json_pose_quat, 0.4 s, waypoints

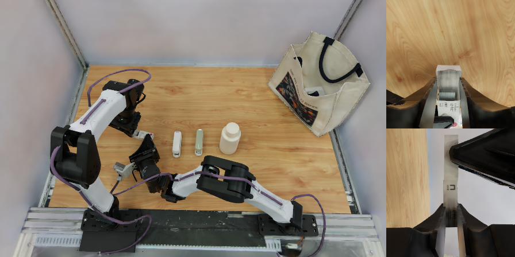R 276 197 114, 89 46 -2, 1 2 100, 15. L 303 260 126, 9 33 -94, 97 -26 0, 27. Camera -174 10 970, 50 2 -86, 2 -100 -1
{"right": {"position": [0.276, 0.197, 0.114], "rotation": [0.370, 0.367, 0.612, 0.595], "gripper": 0.015}, "left": {"position": [0.303, 0.260, 0.126], "rotation": [0.105, -0.781, -0.599, -0.141], "gripper": 0.027}}

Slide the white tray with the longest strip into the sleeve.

{"right": {"position": [0.276, 0.198, 0.115], "rotation": [0.366, 0.365, 0.612, 0.599], "gripper": 0.012}, "left": {"position": [0.305, 0.259, 0.127], "rotation": [0.105, -0.783, -0.597, -0.141], "gripper": 0.025}}
